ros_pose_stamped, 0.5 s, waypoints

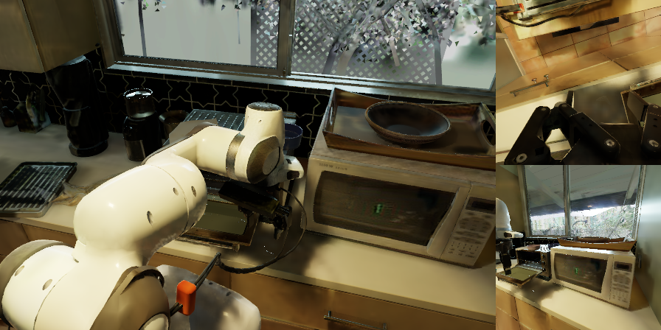R 275 -40 213, -1 -3 -100, 22 97 -3, 77. Camera -362 -245 862, 77 30 -56, 36 -93 0
pose: {position: {x: 0.2752, y: -0.0397, z: 0.2134}, orientation: {x: -0.112, y: -0.994, z: 0.014, w: 0.005}}
gripper: {position: 0.0774}

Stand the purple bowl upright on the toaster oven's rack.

pose: {position: {x: 0.3804, y: 0.0715, z: 0.3497}, orientation: {x: -0.059, y: -0.957, z: -0.003, w: -0.286}}
gripper: {position: 0.0497}
